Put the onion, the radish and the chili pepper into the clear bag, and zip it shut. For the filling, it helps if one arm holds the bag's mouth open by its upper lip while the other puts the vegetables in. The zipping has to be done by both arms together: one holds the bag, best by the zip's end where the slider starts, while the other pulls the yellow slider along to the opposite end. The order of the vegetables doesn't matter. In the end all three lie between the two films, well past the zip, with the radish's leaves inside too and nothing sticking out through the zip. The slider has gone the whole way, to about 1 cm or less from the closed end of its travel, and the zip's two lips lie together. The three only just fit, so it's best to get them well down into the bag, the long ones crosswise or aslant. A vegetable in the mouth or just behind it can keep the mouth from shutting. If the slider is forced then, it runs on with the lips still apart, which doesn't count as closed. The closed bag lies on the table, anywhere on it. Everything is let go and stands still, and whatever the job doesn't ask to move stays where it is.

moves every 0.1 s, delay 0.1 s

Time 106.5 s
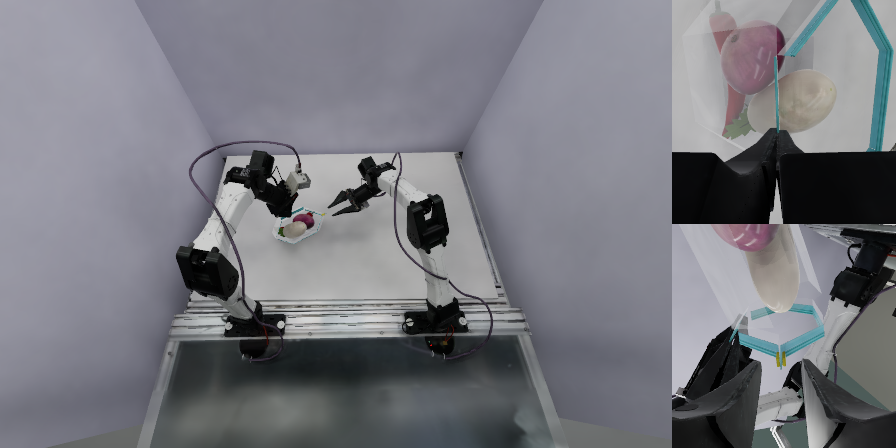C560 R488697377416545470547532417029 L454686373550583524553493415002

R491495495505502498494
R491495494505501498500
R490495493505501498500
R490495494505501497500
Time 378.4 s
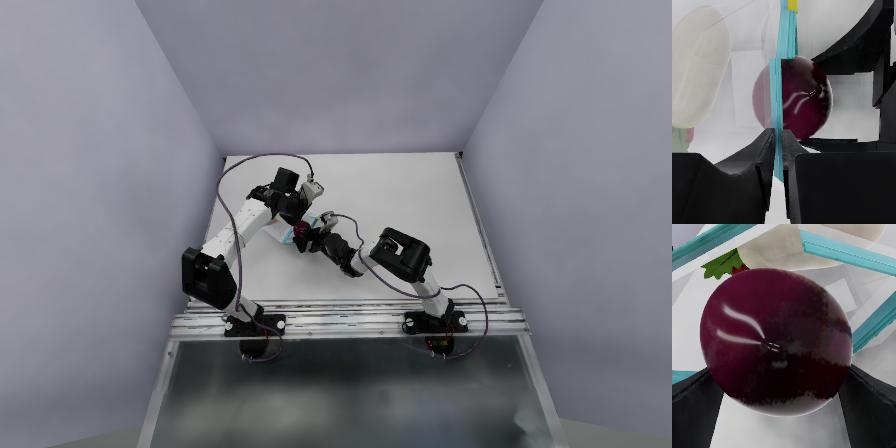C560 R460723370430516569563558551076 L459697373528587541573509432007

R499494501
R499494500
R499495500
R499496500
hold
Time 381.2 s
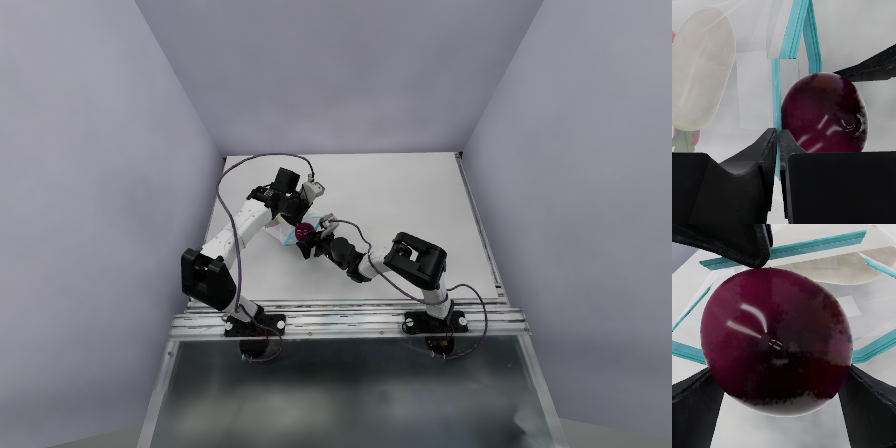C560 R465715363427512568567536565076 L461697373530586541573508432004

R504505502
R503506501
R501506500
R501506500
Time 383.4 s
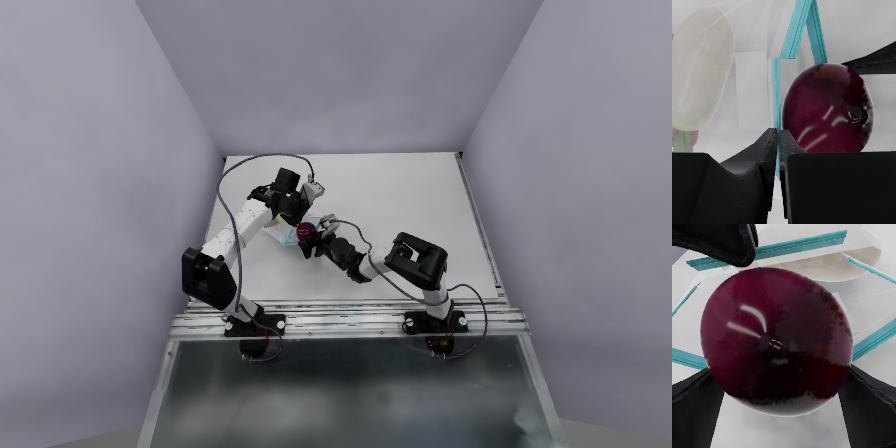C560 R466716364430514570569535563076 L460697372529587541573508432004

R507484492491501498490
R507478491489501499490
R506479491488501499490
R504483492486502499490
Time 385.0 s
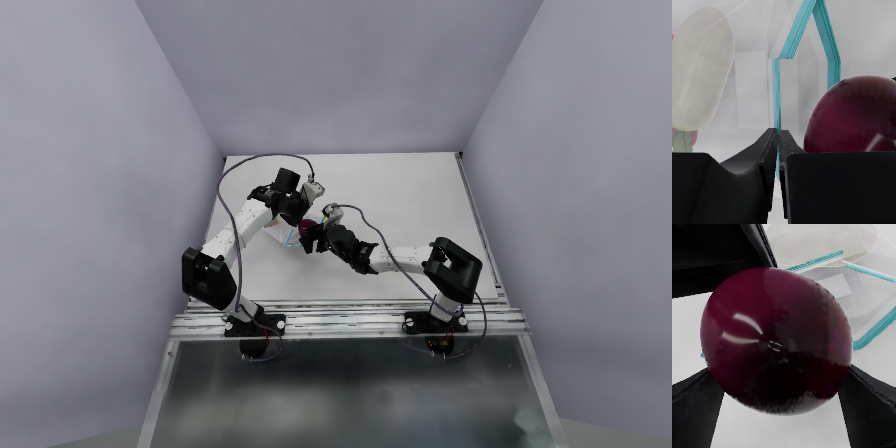C560 R470704359432532566572546551075 L460697372529587541573508432004

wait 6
R513498498
R526495497
R539493502500502499490
R548494508501504499490
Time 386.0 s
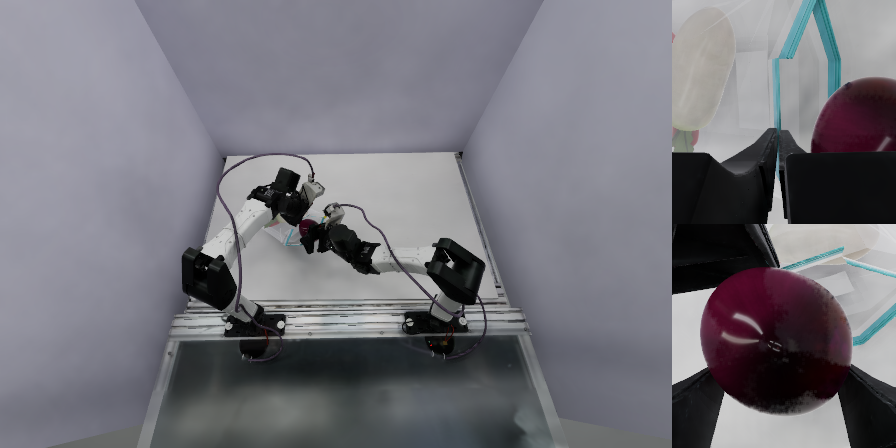C560 R472702359432532566571547552075 L460697373529586541573508432004

R536500507500503498490
R533508511499503497490
R532513515499503496490
R534514517499504495490
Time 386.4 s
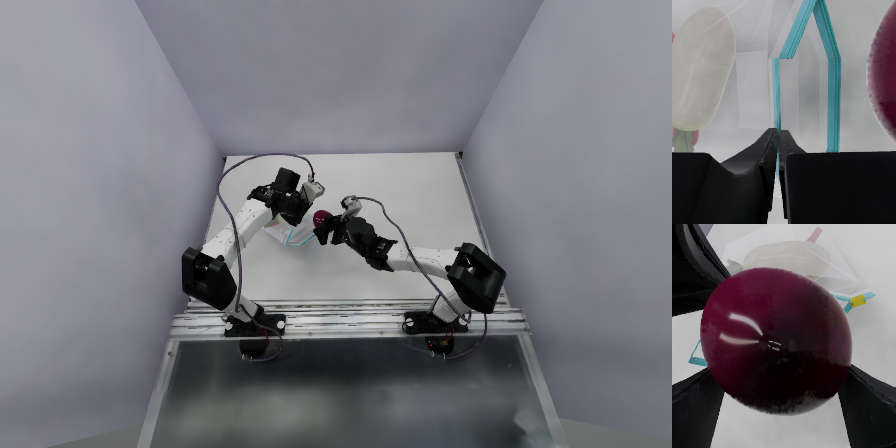C560 R483698364435529570573549547075 L460697373529586541573508432004

R538511521500505496490
R538508521500505496490
R536508519500504497490
R536509519500504496490 L500504498505501503497
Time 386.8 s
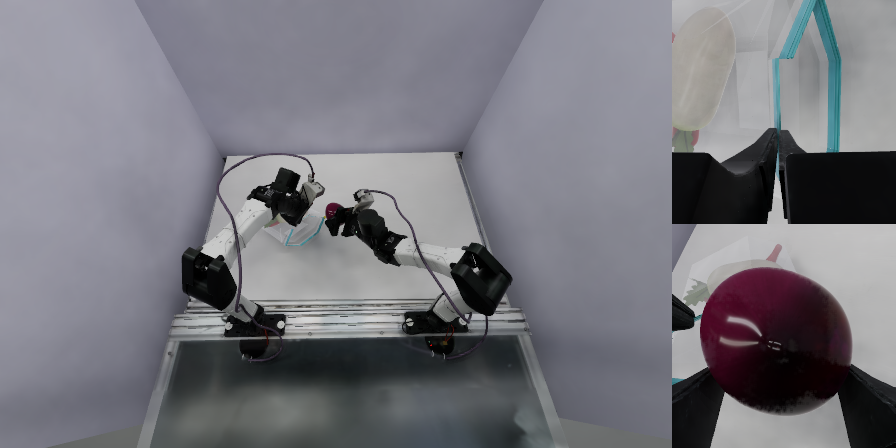C560 R494698373441530575577549541075 L460697373529586541573508432004

R537510520500504496490 L501508496511501505497
R534510518499504496490 L500510495514501506497
R535509518499504496490 L500511492517501508497
R535509518499504497490 L501508497519501508497
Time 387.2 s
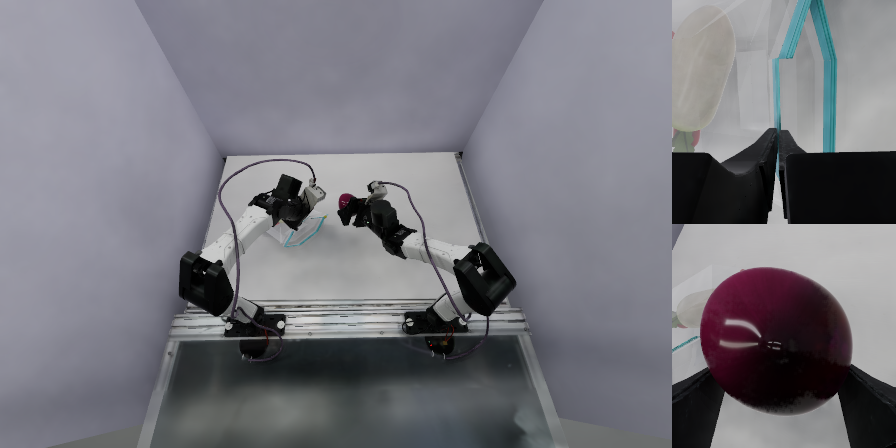C560 R505698382448530580580549534075 L461700371527584547572515432004

R533507518500504497490 L500508499519501508497
R521506510500501497490 L501510499520501510497
R509506502500499497490 L502511499521501512497
R500506496500497497490 L504513498521500514497
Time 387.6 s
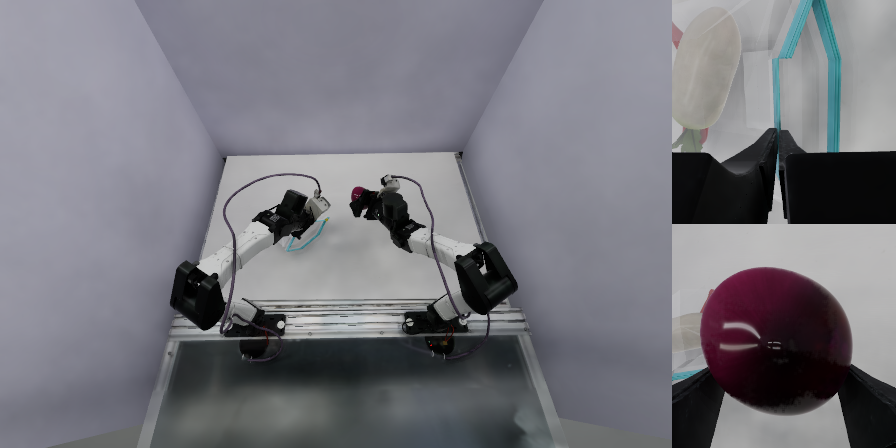C560 R515699389454531583583549528075 L462703368523578558569529433004

R498506495500497497490 L504512498522500515497
R499505496500498497490 L502511499523499515497
R499505496500498498490 L500511499523499515497
R499505496 L499509500523498515497
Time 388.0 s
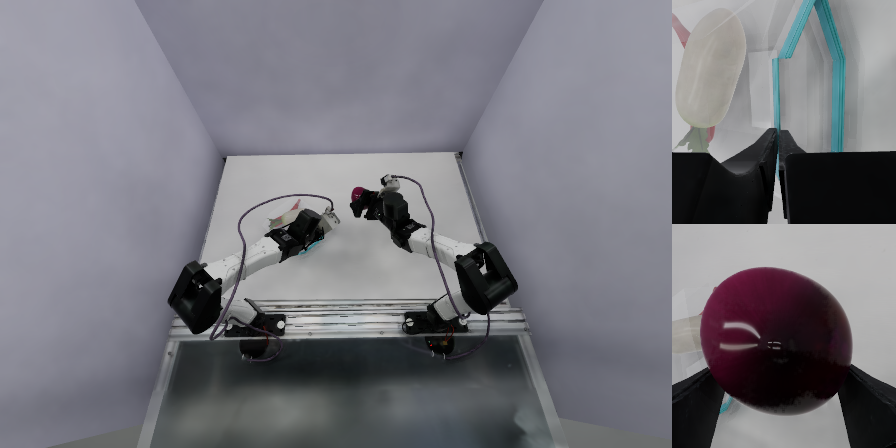C560 R515699389453532582583548529075 L466709365516570569561548437004

R499504496 L499509501522498514497
R499504497 L499510501520497514497
R499504497 L497513500517497513497
R499503498 L495512500515497512497
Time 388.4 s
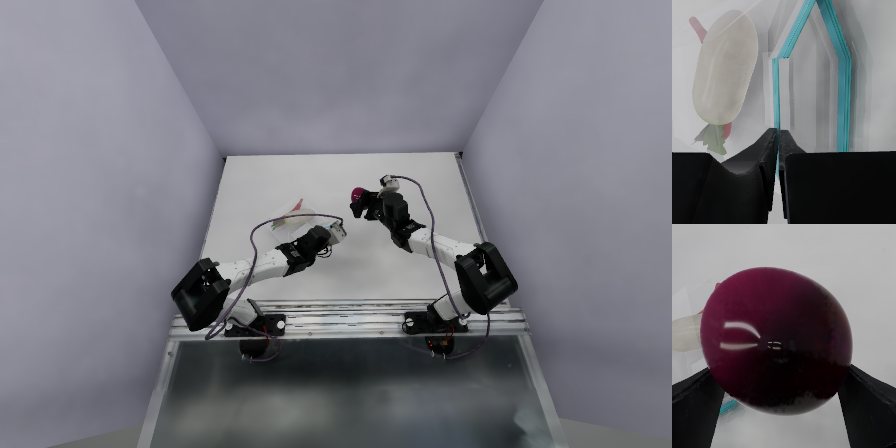C560 R515700389452532582583547530075 L469713363511559580553565446004

R499502498 L494507500512497509497
L494505500510497509497
L494506498509497509497
R500497501 L494509496509498510498
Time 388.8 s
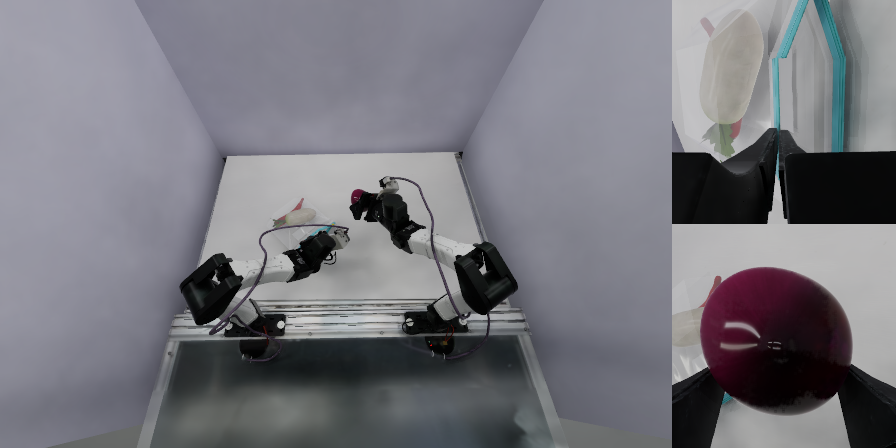C560 R515701388452533581583547530075 L470714364507551586550573453004

R500497501 L493513494508498510498
R500497501 L492511494508498509498
R500497501 L492507496506497507498
R500497501 L491504496504497506498
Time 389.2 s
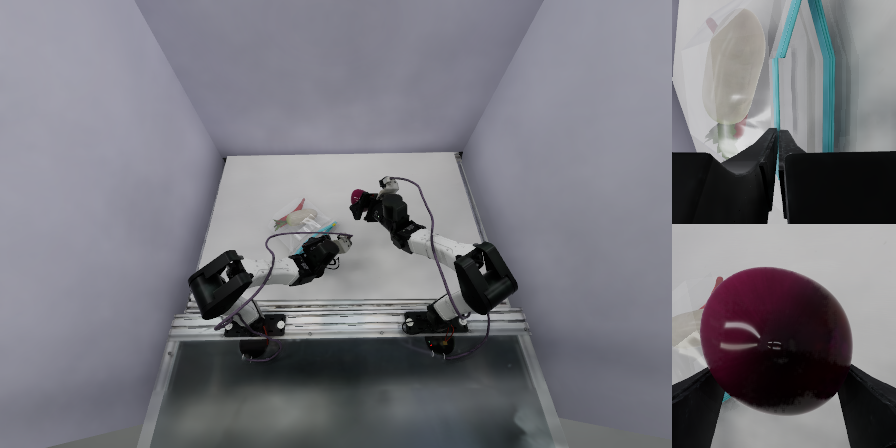C560 R515701388452533581583547530075 L471717363505546589545578457003

R500497501 L491503497503497505498
R500498501 L491503496503498505498
R500498501 L491503496502498505498
L491504496501498505498
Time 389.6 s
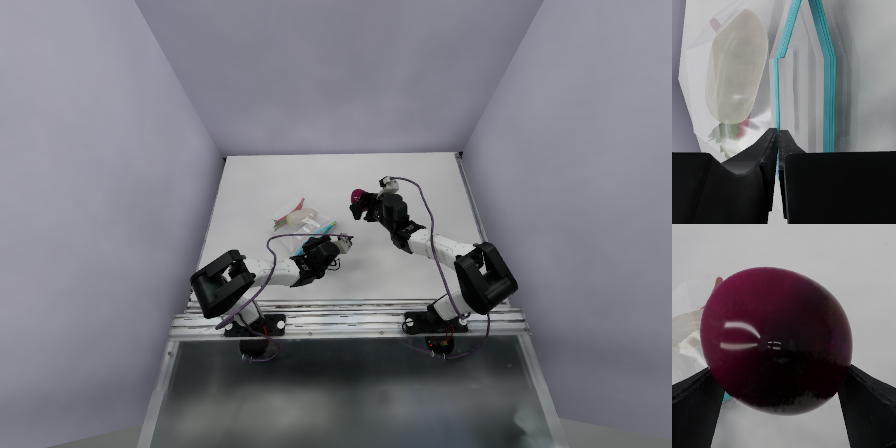C560 R515701388452533581583547530075 L471717363504544590545580459003

L493504497500499504498
L495503498500499503498
L497503498
hold
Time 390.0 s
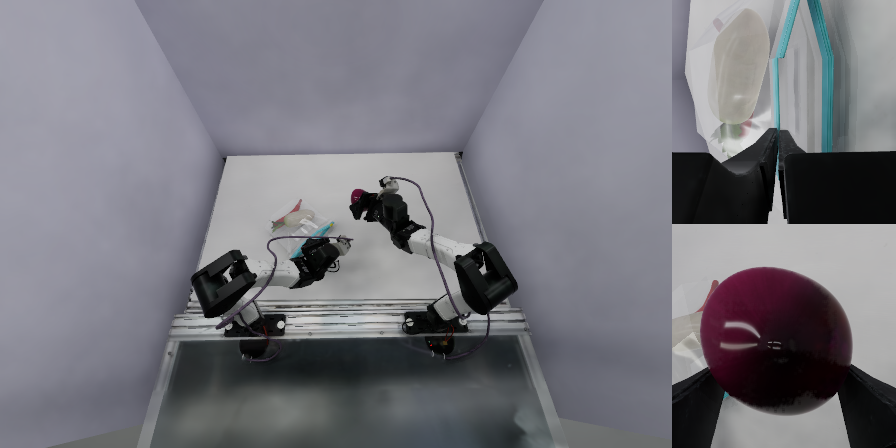C560 R515701388452533581583547530075 L469717362501543590543581461003

hold
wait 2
L500507501
L499512501
L499512501
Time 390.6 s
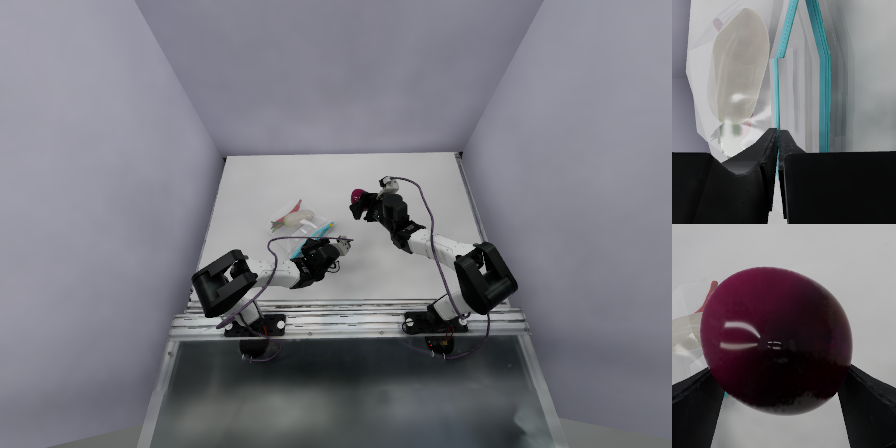C560 R515701388452533581583547530075 L469718362500543590542582461003

L499511502
L500507503
L501507504
L501507504
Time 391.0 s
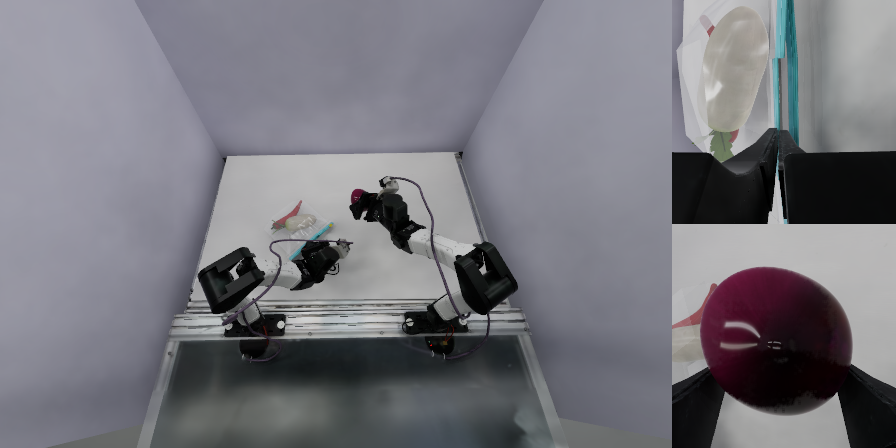C560 R515701388452533581583547530075 L469722361500544590541582460003

L502505503500500499514
L502504502499499499507
L503503502498497500513
L503503502498496500505
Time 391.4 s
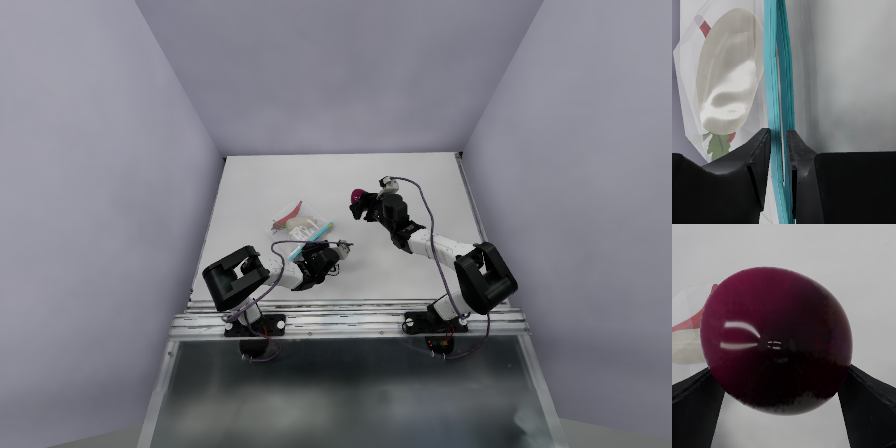C560 R515701388452533581583547530075 L469724361499544590540583460012

L503502502498495500515
L503501501498495500510
L503499501498496499506
L503498501499497498500
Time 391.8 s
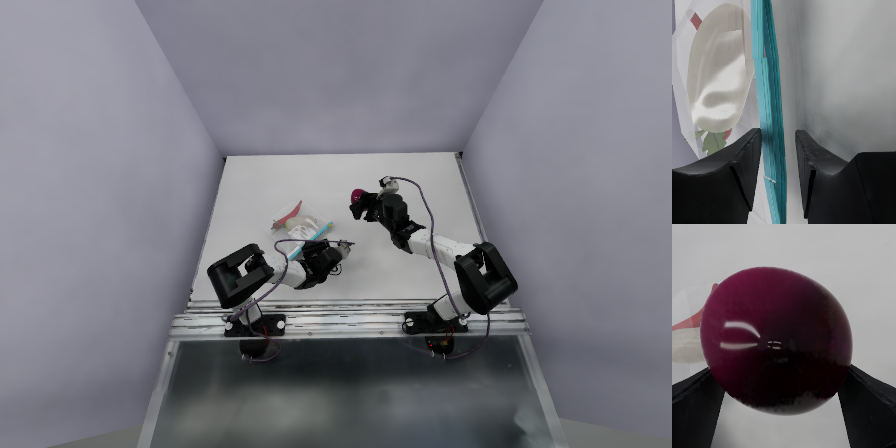C560 R515701388452533581583547530075 L469726362496546589539583459026

L502497501499497498500
L503497502500498498500
L503497502500498497500
L503497502500498497500
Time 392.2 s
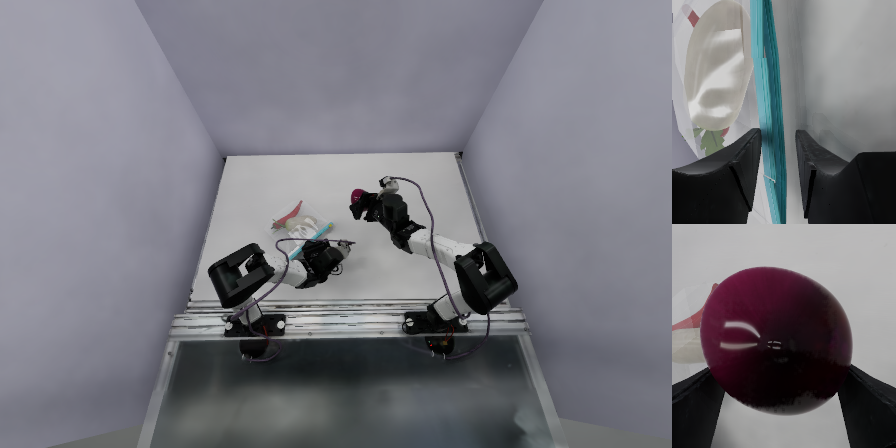C560 R515701388452533581583547530075 L469726361494547588539582459026

L502498501
L501499501
hold
hold
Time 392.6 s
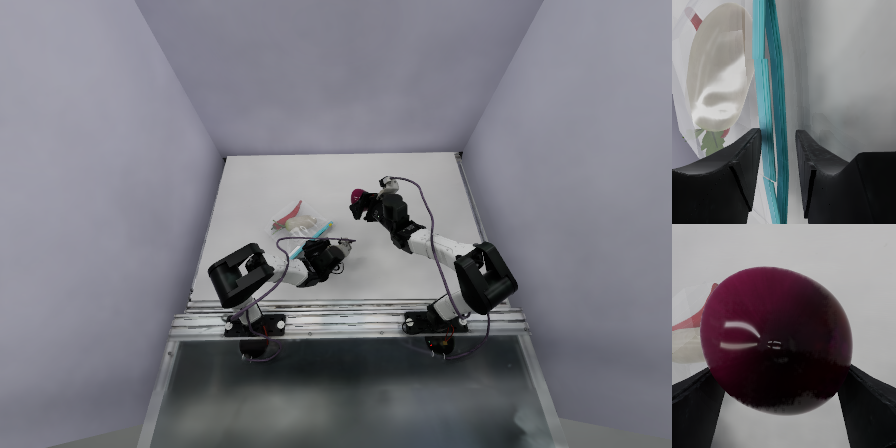C560 R515701388452533581583547530075 L469725362494547588541582460026

hold
L502495498
L505491495
L505485495
L505480496
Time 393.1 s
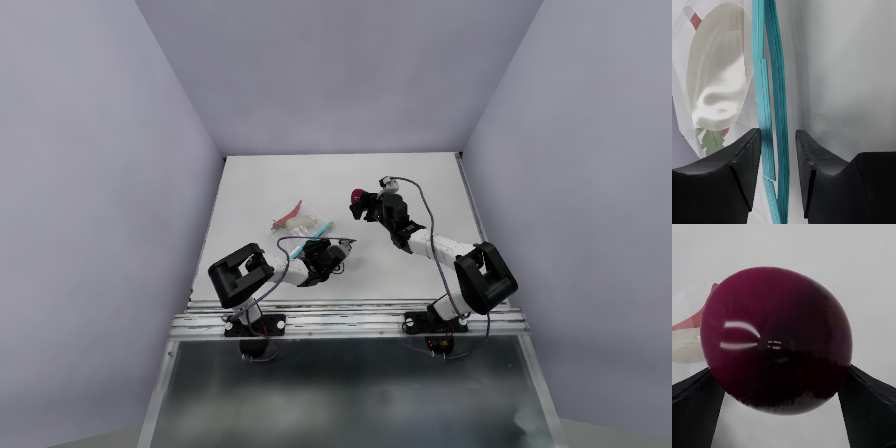C560 R515701388452533581583547530075 L470725361494547588541582459026

L501482498
L500486499
L499492499
L500494499
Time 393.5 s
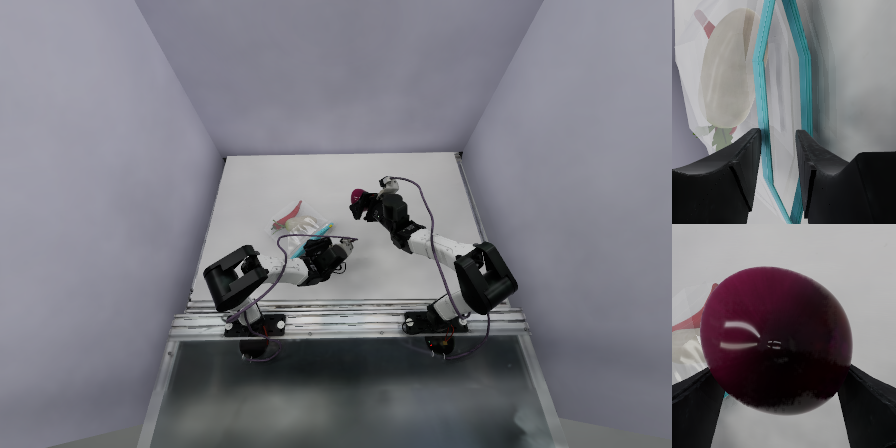C560 R515701388452533581583547530075 L471722361494548588541581459026

L501493500
L501493500
L501493500
L502494500
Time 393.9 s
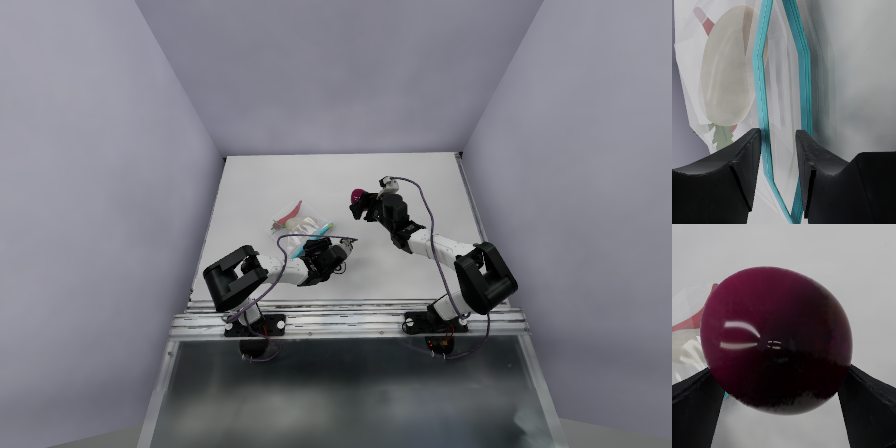C560 R515701388452532581583547530075 L470722360493548588541582459026

L501496500
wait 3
L497500504
L494500507
L494500507
L493500508
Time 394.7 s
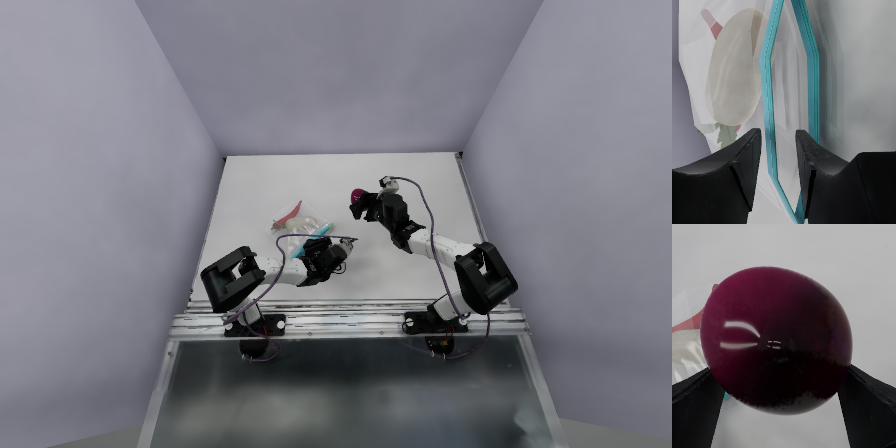C560 R515700388452532581583547530075 L470720361494547588541582460026

L492501508
L492502508
L493504506
L495506503499503501500
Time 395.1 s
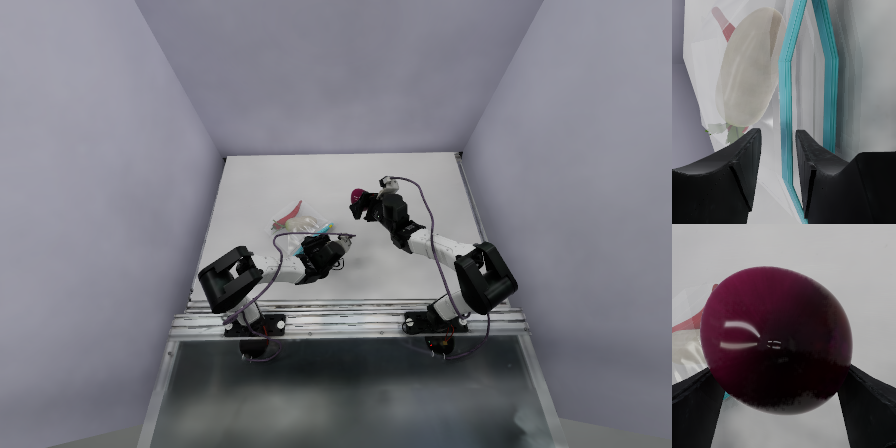C560 R515700388452532581583547530075 L469718363493545589543582462026

L496507501498503501500
L497508500498503501500
L498508500498503500500
L498509500498502500493
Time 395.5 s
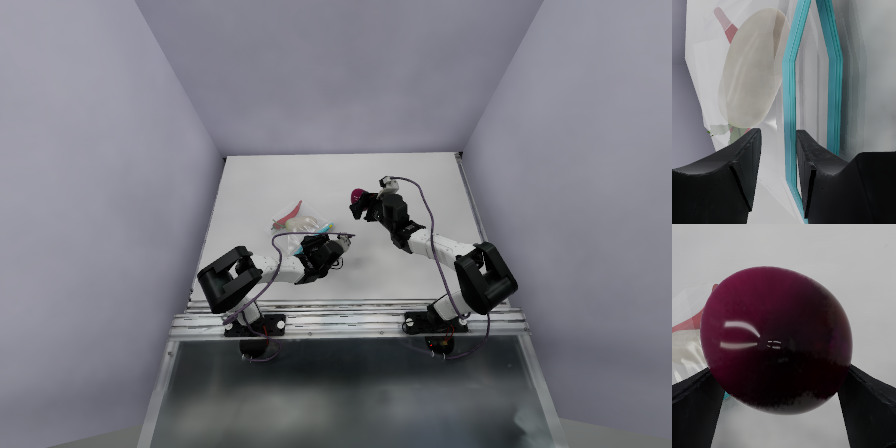C560 R515700388452532581583547530075 L468719363493545589542582462026

L499509499498502500493
L500507499499502500491
L500508499499501500495
L500508499
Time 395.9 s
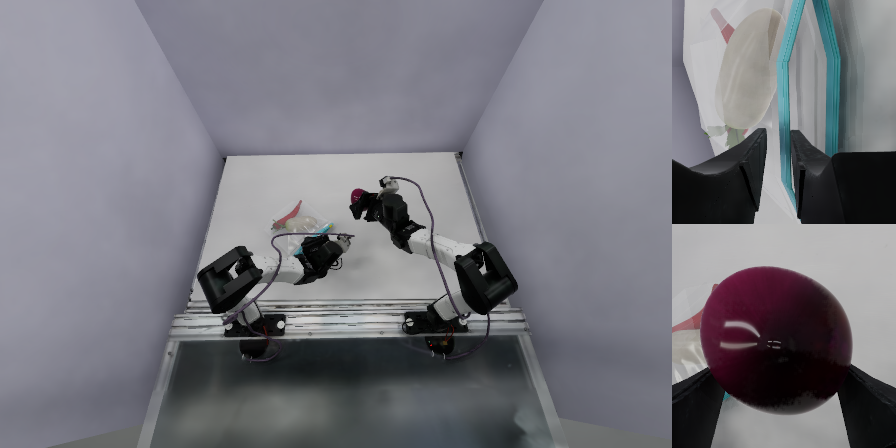C560 R515700388452532581583547530075 L468719363494545589542582461017

L500508499
L499508499498501501494
L499508499498501501494
L499508499
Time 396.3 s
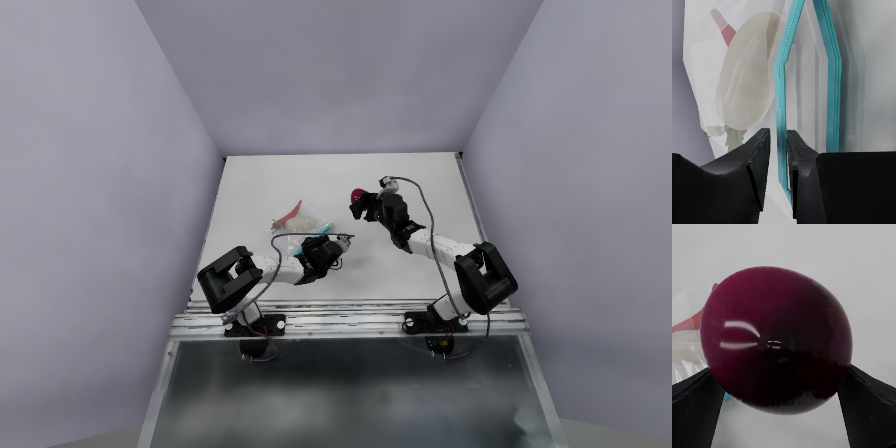C560 R515700388452532581583547530075 L468719363494545589543582461011

L499508499
L499507499
L499505499
L499502500499500501491
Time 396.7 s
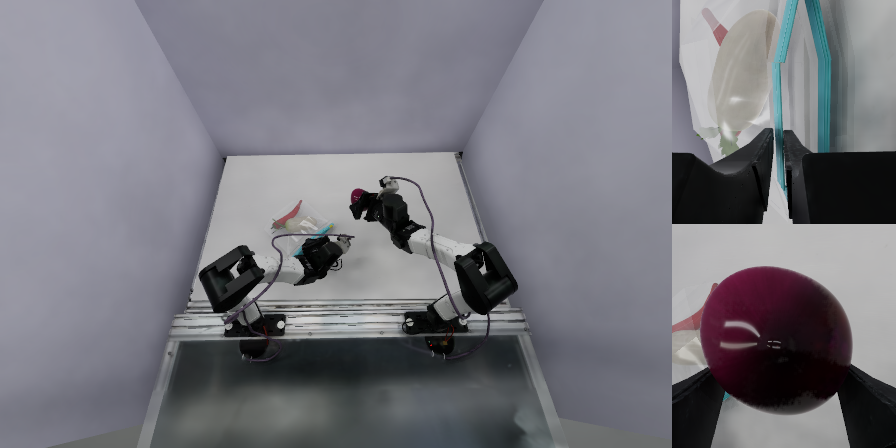C560 R515700388452532581583547530075 L468721363495546589542582460009

L499500500500500501491
hold
hold
hold
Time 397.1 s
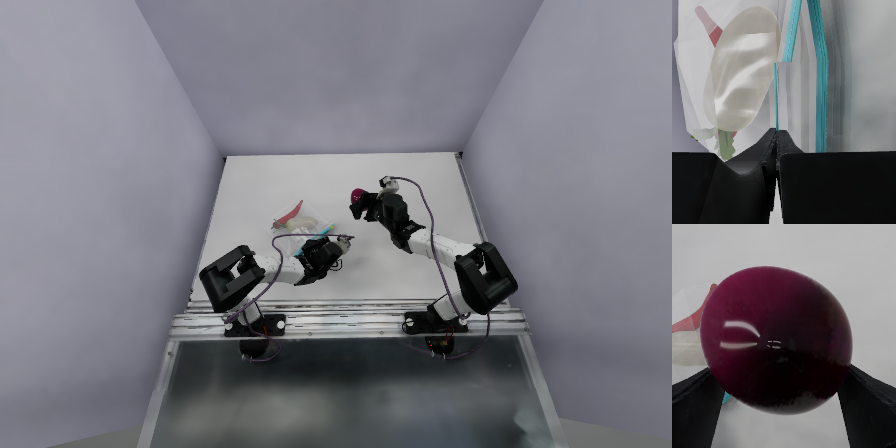C560 R515700388452532581583547530075 L468721363495546588542581460002

hold
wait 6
L497490502495499495499
L495480505489499489499
L495470506484499484499
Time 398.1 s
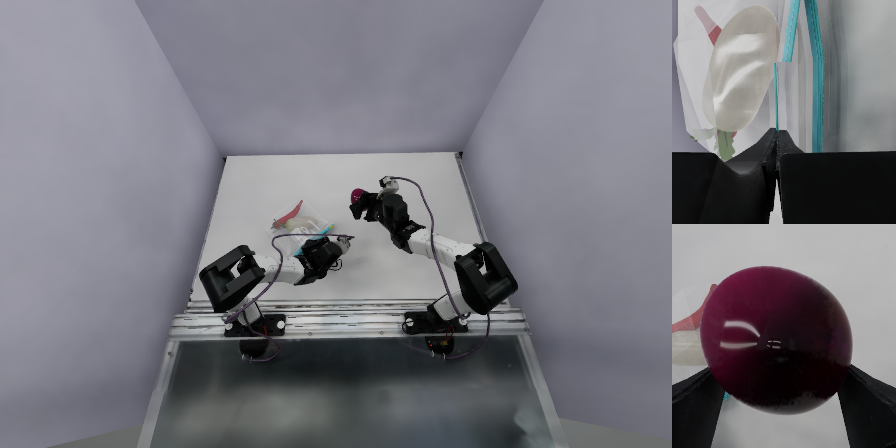C560 R515700388452532582583547530075 L467721363494548587541581458002

L500460507483499479499
L502462504481501478499
L501470500478502479499
R488496492500498500490 L499478496478502481499
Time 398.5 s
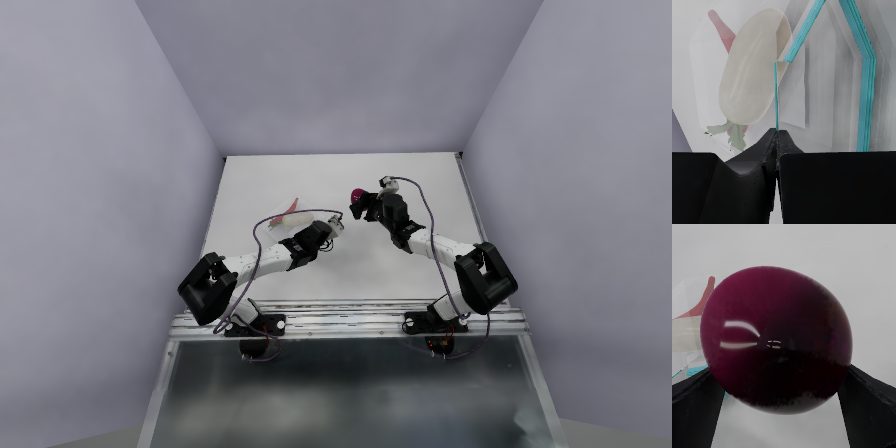C560 R515700388452532582583547530075 L464710369500559580555567450002

R476492484500496499490 L501481494479503481499
R466488477500494500490 L503482493482503482499
R461489473500494500490 L503481494483503482499
R464493474499495499490 L504477496484503481499
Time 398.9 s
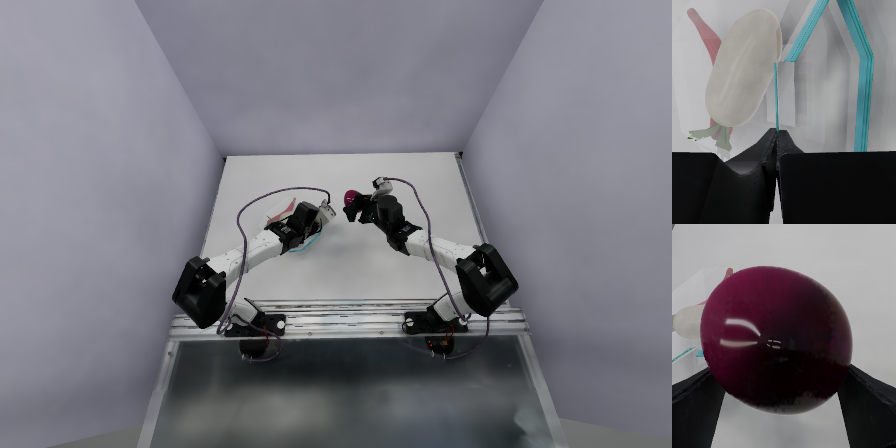C560 R507697383447531579580547536075 L461706371509573568564548440002

R468498476498497499490 L504476497485502481499
R467501476497497499490 L503477499485502481499
R467505476497497499490 L503480499485503482499
R466508476497497498490 L503484499484503482499
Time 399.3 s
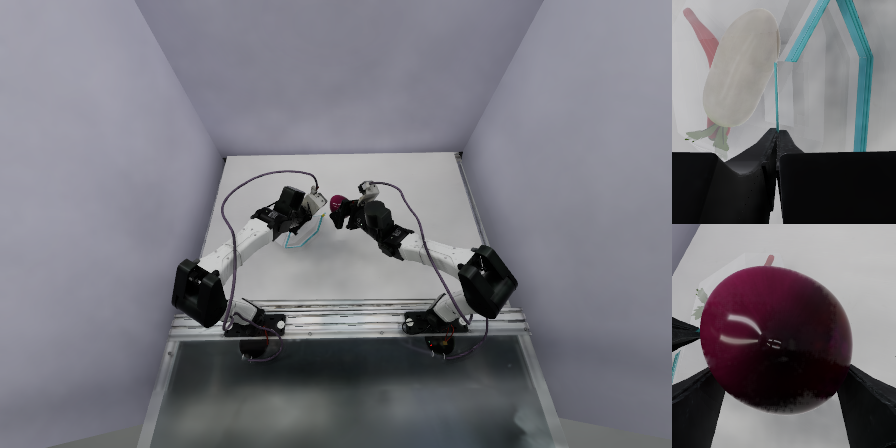C560 R495693375440529575577547544075 L457700373519578560571532437002

R465514476497497497490 L507489496487504486499
R465520477496497497490 L510492492491504490499
R467524479496498496490 L512494490495505493499
R477522486496499497490 L511493492497504494499
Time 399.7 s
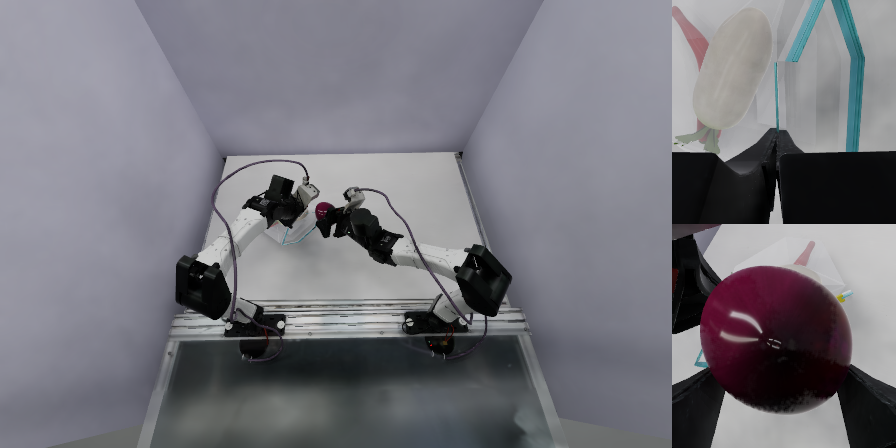C560 R484692366435528570573547549075 L456699375526582552574518435002

R481519490497500498490 L510492495498503495499
R484517492 L510491496499503495499
R483516492498500499490 L508491498500502496499
R482515491 L507492499501501497499
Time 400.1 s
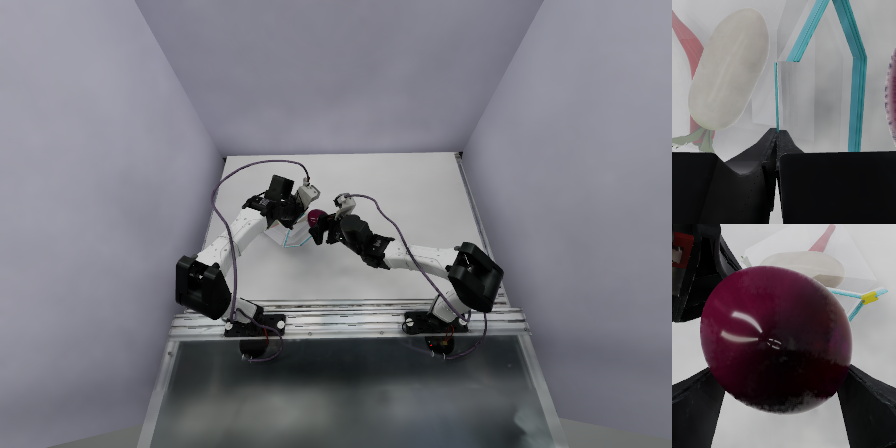C560 R478695362433531568573546551075 L457699373529582549573514433002

R485513494 L504495500
R487512495499501500490 L501496500
R488511496 L500497500
R489512496499500500490 L500497500
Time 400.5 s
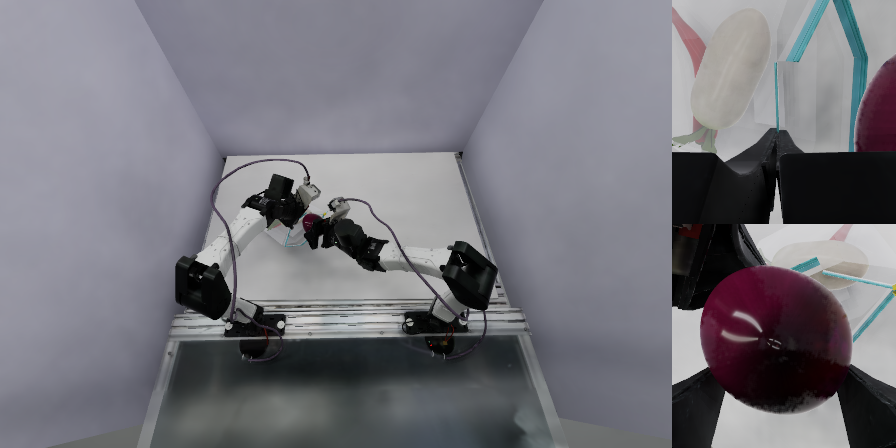C560 R474696359432531567572546552075 L458698373531582549572513432002

R488512496 L500497500
R489512496 L500497500
R491511497 L500497500
R493510498 L500497501
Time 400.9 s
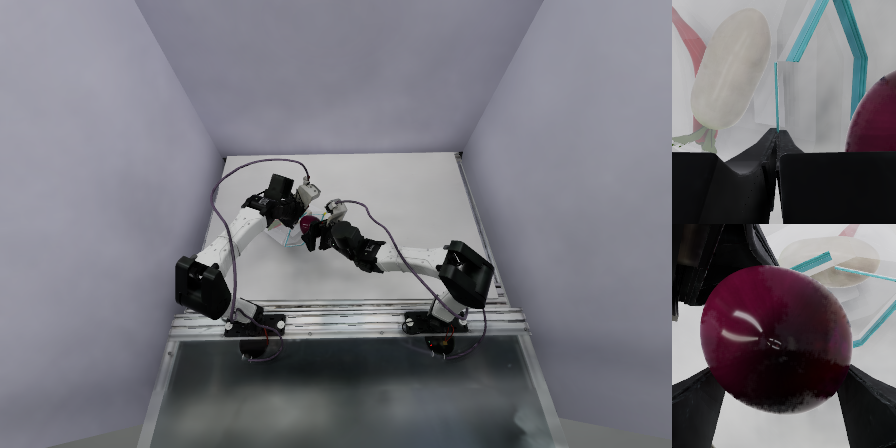C560 R472697358431531566571546553075 L458698373531582549573513432002

R496509500
R496509500
R496510500
R496510500
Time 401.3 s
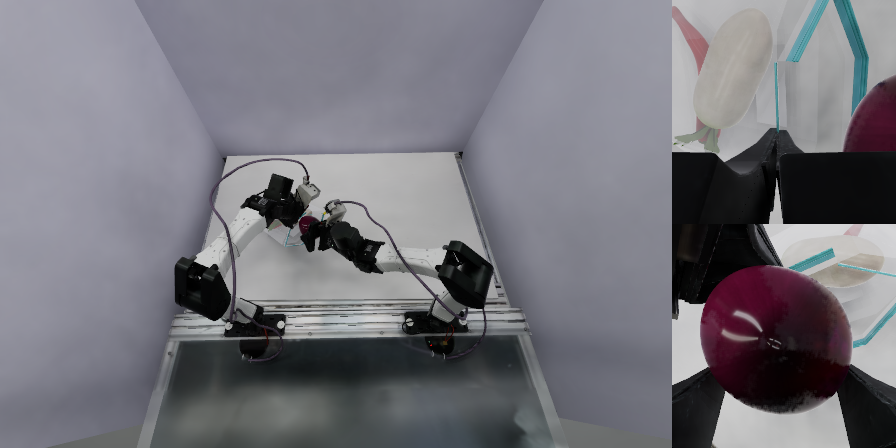C560 R472697358431531566571546553075 L458697373531581549573513433002

R497509500
R498506500
hold
hold
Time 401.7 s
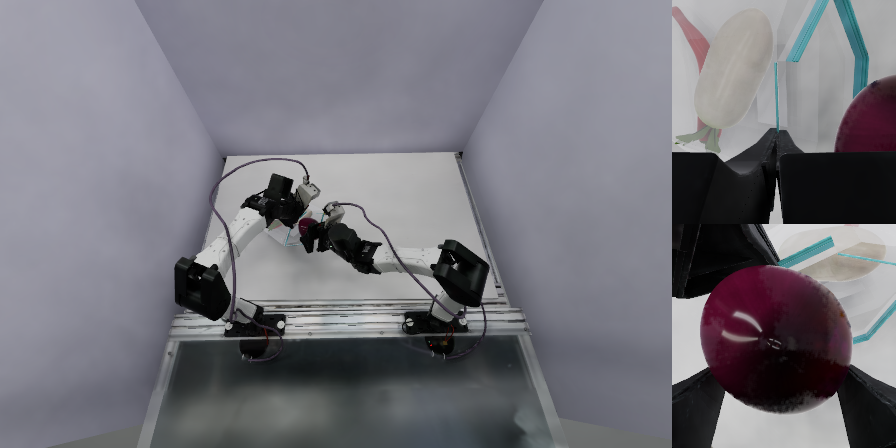C560 R471700358432532566572546551075 L458697373531581549573513433002

hold
hold
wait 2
R494502503505499503490
R489503508510499507490
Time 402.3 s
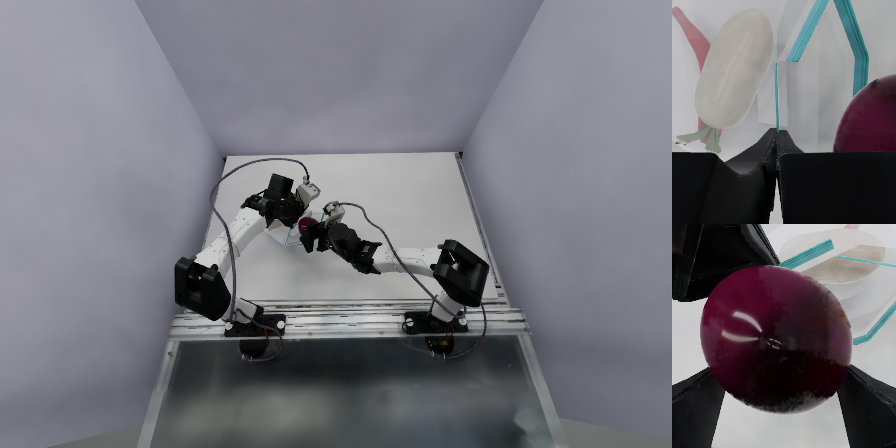C560 R471699358432531567572547551075 L458697373531581550573513433002

R488508509512499508490
R491514508512499506490
R494514506511499505490 L502502498
R496512506510499504490 L502502498
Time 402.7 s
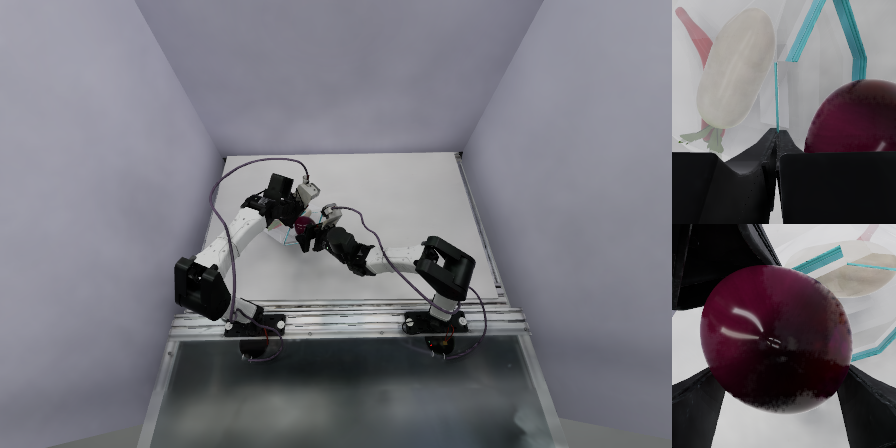C560 R466703361431522569569548555075 L457697374530581551573515434002

R497511504506498502490 L502502498
R498512502503498499490 L502502498
R499513500500498496490 L502502498
R500515500498498494490 L502502498
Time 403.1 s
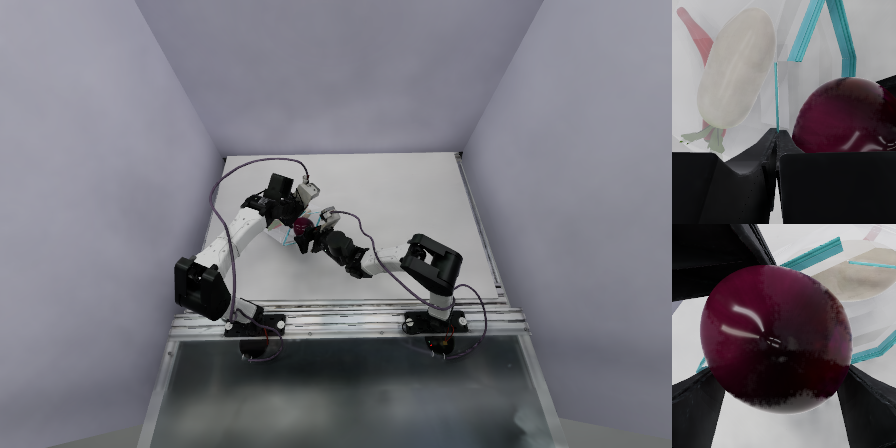C560 R464707363430518570568547556075 L457697374529581551573515434002

R500513500498498494490 L502502498
R499514501495498492490 L502502498
R499514501494498491490 L501502498
R499515502493498491490 L501502498
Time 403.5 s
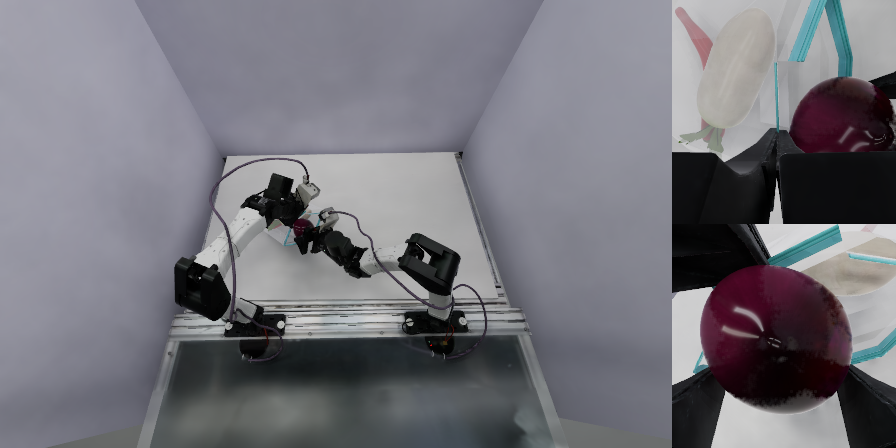C560 R464709363431521569570546555075 L457697374530581551573515433002

R499517502492498490490 L502502497
R499518503490499490490 L503502497
R500519503489499489490 L503502496
R501516502491498492490 L504503496497501498499
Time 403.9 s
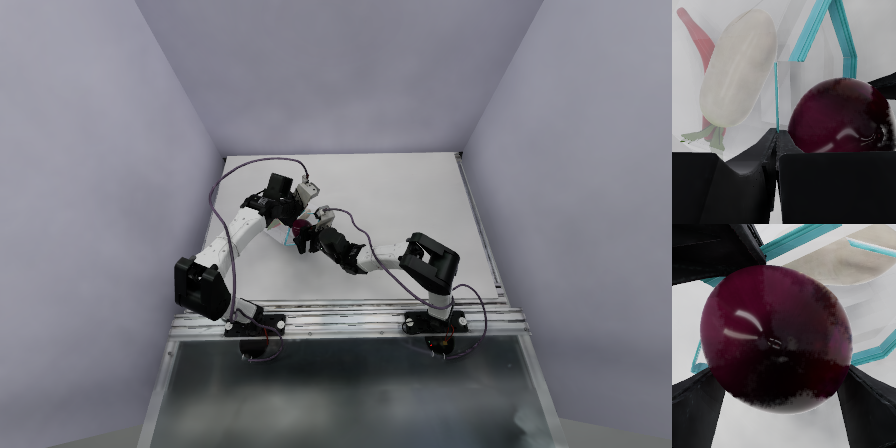C560 R463711363433530568573543553075 L456697375529581552573516434002

R502513501493498495490 L505502495497501498499
R502509500496498497490 L505503495497501498499
R502505502497499499490 L500503497
R502503503 L499502498
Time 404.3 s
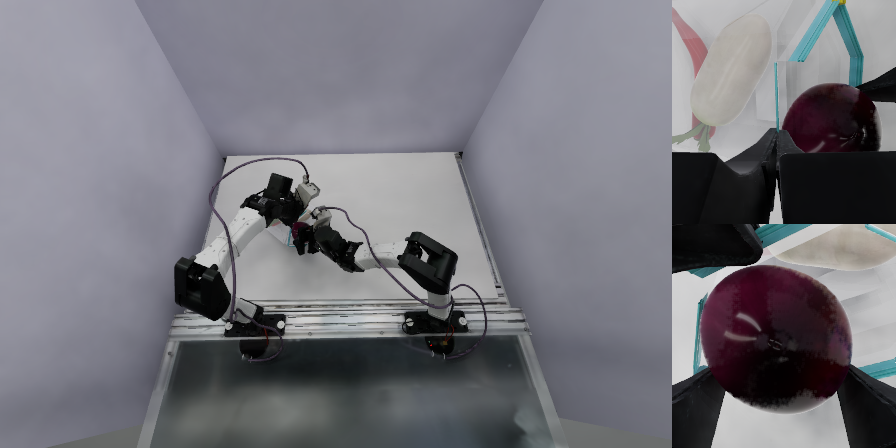C560 R463714362434537565575542552075 L458697374532580550573514433002

R502502503 L499502498
R502502503 L499502498
R502502503 L499502498
R501501503 L499502498
